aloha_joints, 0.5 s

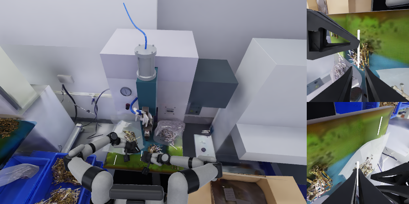R joints -49 47 -86 -115 -60 -1 -20, 341 43 115, 29 64 -71, 4 74 67, 2. L joints -54 49 -71 -90 -60 -49 -4, 380 74 136, -4 -67 -74, 4 74 -67, 20. Camera -122 -59 1201, 69 2 -72, 3 -100 0
[-0.940, 0.860, -1.233, -1.577, -1.045, -0.859, -0.065, 0.23, -0.862, 0.825, -1.509, -2.007, -1.043, -0.011, -0.349, 0.02]

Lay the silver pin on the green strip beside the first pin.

[-0.904, 0.804, -1.239, -1.557, -1.068, -0.822, -0.081, 0.23, -0.863, 0.825, -1.509, -2.007, -1.043, -0.011, -0.349, 0.00]
